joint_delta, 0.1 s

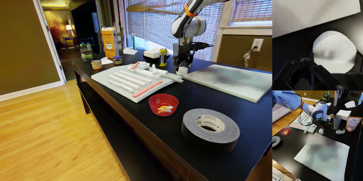R joints -15 61 -11 -72 13 133 -6, 685 -283 31, 0 0 -100, 39 92 0, 69. Camera 180 503 337, 71 -53 -46, -62 -78 -6

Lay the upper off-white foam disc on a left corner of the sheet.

R503501497504497493504460
